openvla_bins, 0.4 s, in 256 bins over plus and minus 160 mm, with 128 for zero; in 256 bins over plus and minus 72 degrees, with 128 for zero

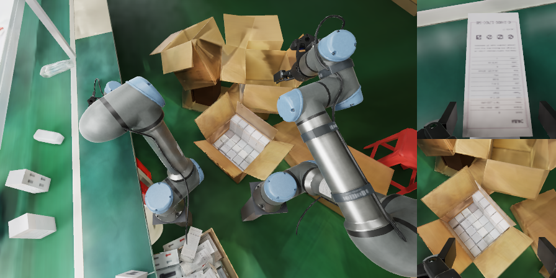R 320 -237 799, -1 -2 100, 99 -10 1, 87. L -594 -96 1140, -52 45 72, -13 -88 46, 86. Camera 1029, -2 -46 -89

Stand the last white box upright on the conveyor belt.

128 128 128 128 128 128 255 118 137 142 128 128 128 250
